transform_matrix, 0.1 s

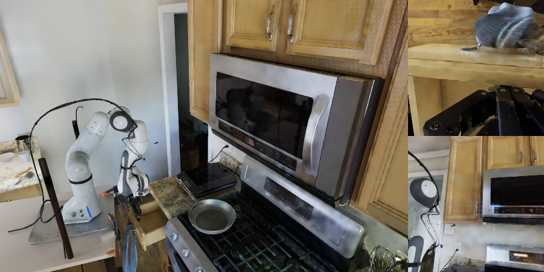R 269 -21 -72, 0 -24 -97, -23 95 -23, 0. Camera 237 -1375 1078, 30 86 -41, 94 -33 0
matrix: -0.974 -0.227 -0.004 0.269 -0.219 0.946 -0.238 -0.021 0.058 -0.231 -0.971 -0.072; gripper: 0.000

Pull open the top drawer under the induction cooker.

matrix: -0.974 -0.228 -0.005 0.268 -0.220 0.946 -0.237 -0.021 0.059 -0.230 -0.971 -0.072
